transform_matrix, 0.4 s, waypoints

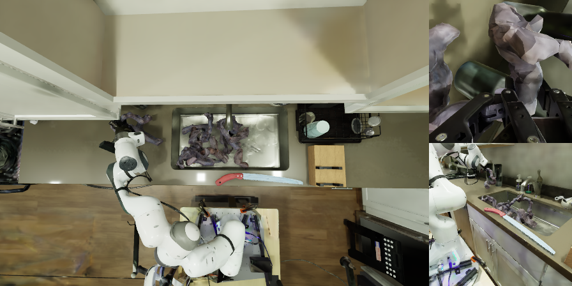R 608 611 205, 65 48 -59, 32 53 78, 29. Camera 420 54 1150, 9 6 -99, 5 -100 -6
matrix: -0.687 0.325 0.650 0.608 0.702 0.528 0.478 0.611 -0.188 0.785 -0.591 0.205; gripper: 0.029

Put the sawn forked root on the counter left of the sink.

matrix: -0.697 0.308 0.647 0.608 0.687 0.545 0.481 0.614 -0.205 0.780 -0.591 0.177; gripper: 0.000
